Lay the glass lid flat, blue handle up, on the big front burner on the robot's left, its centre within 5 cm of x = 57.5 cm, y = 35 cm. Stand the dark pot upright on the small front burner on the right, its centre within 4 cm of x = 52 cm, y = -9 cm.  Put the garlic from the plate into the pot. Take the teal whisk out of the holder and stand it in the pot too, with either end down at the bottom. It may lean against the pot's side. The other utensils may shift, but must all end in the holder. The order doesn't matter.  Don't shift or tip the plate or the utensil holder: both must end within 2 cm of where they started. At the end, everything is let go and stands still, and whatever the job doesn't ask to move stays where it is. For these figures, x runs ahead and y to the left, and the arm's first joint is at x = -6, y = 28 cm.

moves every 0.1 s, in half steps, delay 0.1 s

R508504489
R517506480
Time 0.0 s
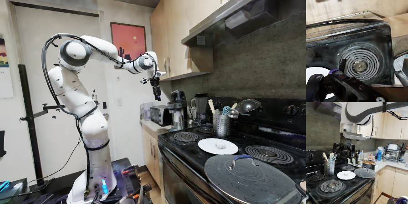C506 R507522480509599504481498598088e409457399

R539514450498502501500
R560522421499504503500
R583532391499504503493
R598540374499504503493
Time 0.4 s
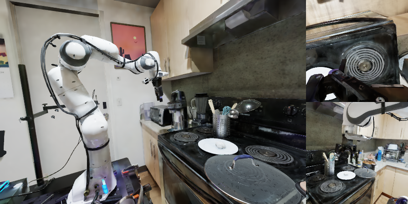C506 R513524472507600504484498599087e410457399

R604544366498502501491
R605544365498502501500
R604544366498502501493
R604542366498502501500
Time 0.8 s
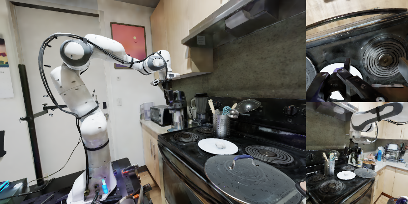C506 R526530454506600503487498599077e414456399

R605542368496502502493
R606538367497502504500
R610536370497502504494
R615536370497502504500
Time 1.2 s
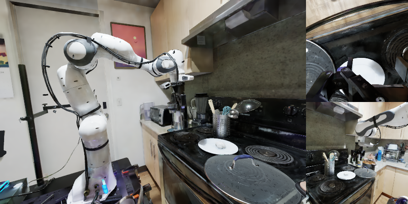C506 R542537431504600503491498600070e423456400

R618536368496502502493
R618536368496502502500
R620538367496502502493
R620538367496502505500
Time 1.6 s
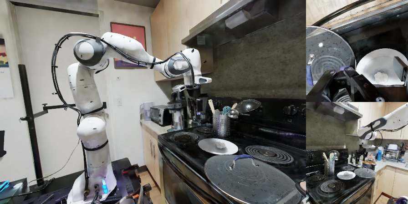C506 R557543411503600502494498600062e437457401

R620538367497504504493
R621540369498504505500
R619550374500504504495
R616562378
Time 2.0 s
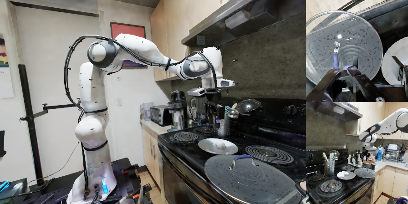C506 R572549390501600499497501600055e453461401

R603572396
R593580410
R573566437
R556548457
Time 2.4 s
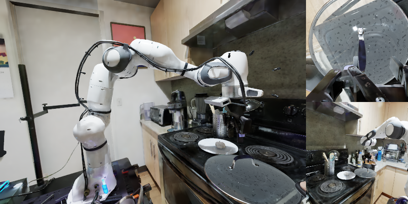C506 R583561376499600499498501600054e467468399

R540524477
R527504491
R519494497
R512492498
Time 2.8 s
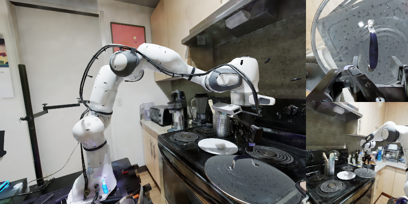C506 R587565373499600499498501600054e473472399

R511494499
R508496498
R505498497
R503500496
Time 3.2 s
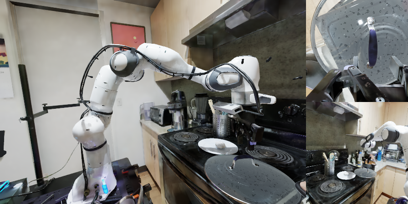C506 R588564373500600500497500600054e473472398

hold
hold
hold
hold
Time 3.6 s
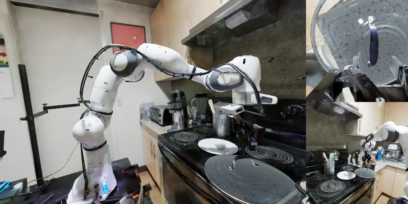C506 R588564373500600500497500600054e473473398

hold
R497510504
R496520505500498500500
R493546508
R490568512500496500500
R492576511
R492574511
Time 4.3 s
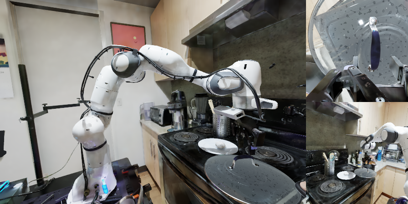C506 R588571373499600500496500600054e475474398

R494556510
R494540510
R496520509
R496508509
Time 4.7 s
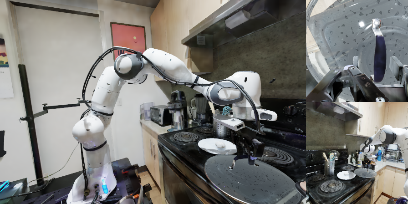C506 R588579373498600500496500600054e477475399

R496504509501498497460
R496502509501498497460
R496502509501498497460
R494502510501500497460
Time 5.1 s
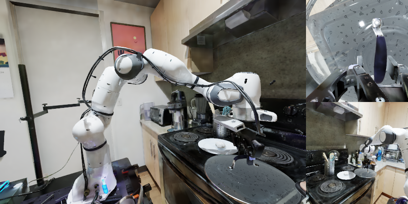C506 R588579373499600500495500600032e477476399

R492500506501500497469
R492498502499500498478
R491496500500500500481
R493496499500500500481
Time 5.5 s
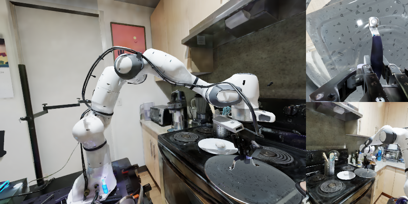C506 R588580374500600500495500600019e477475399

R493486499500500500481
R496478500
R497456499
R502436499
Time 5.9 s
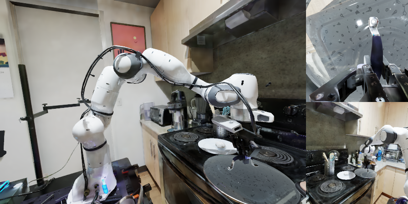C506 R587580374500600500495500600019e476474399

R501416506
R499398514
R498402517
R499412519
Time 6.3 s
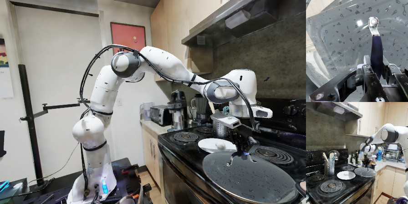C506 R586573376501600502494498600019e473472399

R501432511
R505450504495502503490
R506460499495504503490
R507464496495504503490
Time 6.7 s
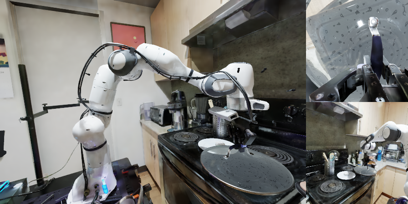C506 R585569378501600503493497600019e471471399

R507464496495504503490
R509464495494504501490
R510466497494504501490
R509474500
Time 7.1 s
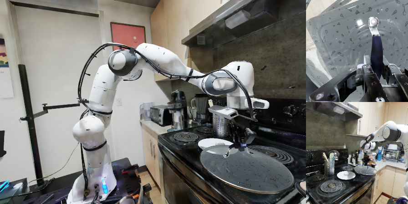C506 R585567377500600501494499600019e471471399

R504484500
R501496497
R500504496
R497506495
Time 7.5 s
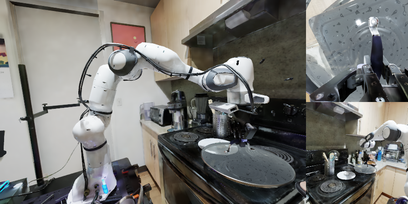C506 R586564378500600500495500600019e471471399

R499506498
R500506500
R501506502
R501506502
R500506500
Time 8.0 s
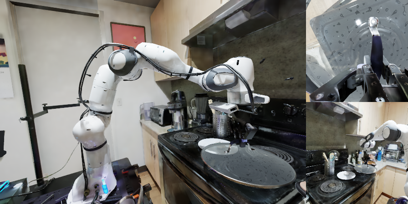C506 R586564377500600500495500600019e471471399

R500506500
R502504499
hold
hold
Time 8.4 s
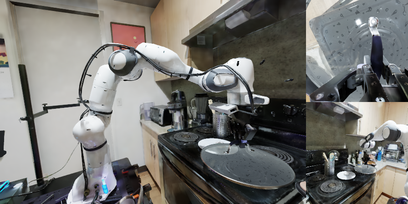C506 R586565377499600500495500600019e471471399

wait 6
R499498512
R494496528
R483492567
R470488602
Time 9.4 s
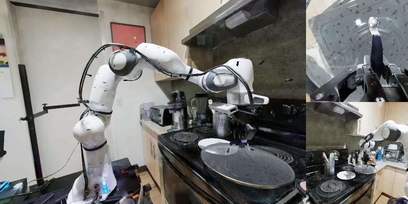C506 R586565380500600500494500600019e470470401

R456486636
R445484658
R435484665
R432486662
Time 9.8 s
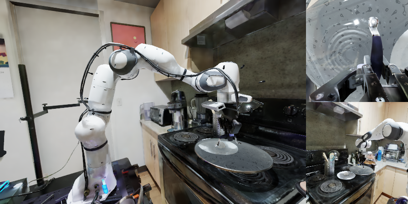C506 R583565398499600499494501600019e467468404

R432490658
R433492653
R435492652
R437492651
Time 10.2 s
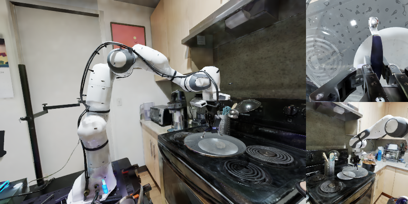C506 R575564426499600500493500600019e461465410

R439492650
R440490649
R442492648
R445492649
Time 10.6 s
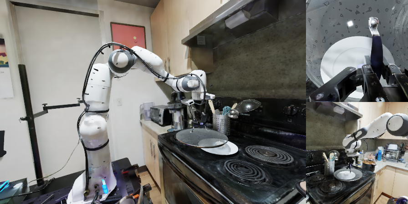C506 R568564451499600500493500600019e458464414

R445492649
R449494649
R455496650
R461498654
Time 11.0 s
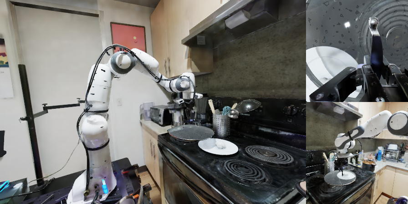C506 R559564474500600500493500600019e457465419

R471508637
R478516622
R491538582
R500554547
